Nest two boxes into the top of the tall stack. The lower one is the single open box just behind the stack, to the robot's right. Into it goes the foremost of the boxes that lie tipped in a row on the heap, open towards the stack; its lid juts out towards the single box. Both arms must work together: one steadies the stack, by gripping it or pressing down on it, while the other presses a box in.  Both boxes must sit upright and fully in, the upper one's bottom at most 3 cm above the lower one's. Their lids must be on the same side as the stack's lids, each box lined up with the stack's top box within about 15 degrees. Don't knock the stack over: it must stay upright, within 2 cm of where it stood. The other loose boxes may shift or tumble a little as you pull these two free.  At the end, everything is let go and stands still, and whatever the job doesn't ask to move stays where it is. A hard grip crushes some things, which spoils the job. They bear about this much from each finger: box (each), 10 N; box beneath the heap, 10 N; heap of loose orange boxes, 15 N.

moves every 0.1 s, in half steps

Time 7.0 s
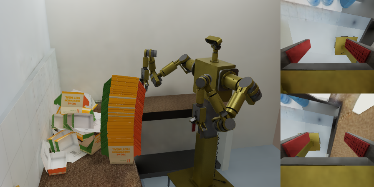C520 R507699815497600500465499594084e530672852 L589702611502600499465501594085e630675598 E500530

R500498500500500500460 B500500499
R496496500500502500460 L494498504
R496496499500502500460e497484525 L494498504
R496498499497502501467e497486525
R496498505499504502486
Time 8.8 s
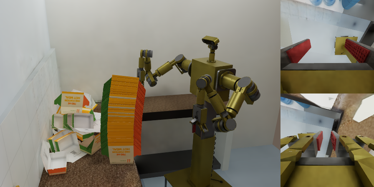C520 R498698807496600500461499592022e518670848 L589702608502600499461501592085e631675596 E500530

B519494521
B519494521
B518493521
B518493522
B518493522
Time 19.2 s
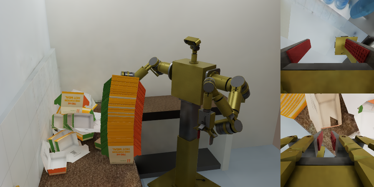C520 R453724711491596473424511564021e460675801 L595702591502600500436501577085e638675592 E485530

R471534486503554470500e500492476
R470540484505562467500e501488474
R472542484506568465500e501486470
R476542486507572463500e501486470
R480540486509572462500e502486468
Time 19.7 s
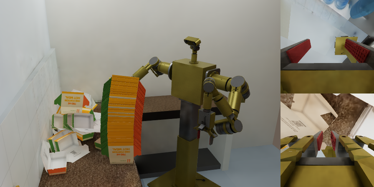C520 R446735707508598479483522596021e460672794 L595702591502600500436501577085e638675592 E485530

R484538488509570462500e504486469
R491532487508566464500e504486473
R494528490508560469500e502488477
R497522492508550475500e502490481
R501516494507536481500e502492486
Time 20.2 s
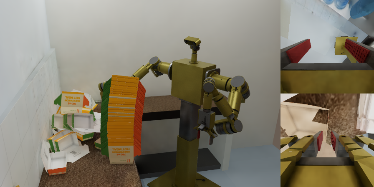C520 R444743704524595478541510591021e461669788 L595702591502600500436501577085e638675592 E485530

R500510496505520489500e501494489
R501504498502508496500e500498496
hold
hold
hold
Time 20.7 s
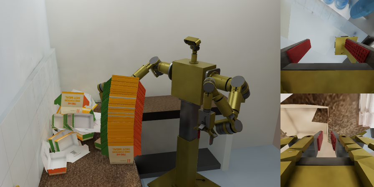C520 R444744703526594478547508588021e461669786 L595702591502600500436501577085e638675592 E485530

hold
R504524495e505510498
R517570488499498502500e516534494
R523580489e519540498
R518544495e510520498
R505510498
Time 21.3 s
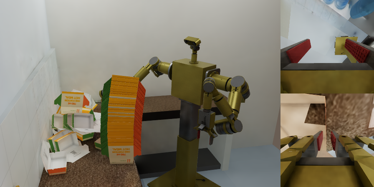C520 R447756702525594478547508588021e464674786 L595702591502600500436501577085e638675592 E485530

hold
hold
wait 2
R499498502500500500484
R499498502500500500484
R500500500500500500490
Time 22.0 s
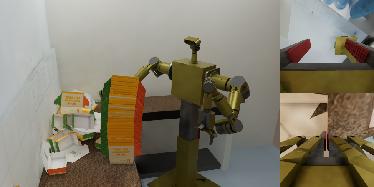C520 R447756702525594478546509588001e464674786 L595702591502600500436501577085e638675592 E485530

hold
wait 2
R504498502e499504506
R514496509e500512518
R527494517e500524533
R539494530500502500500e500530547
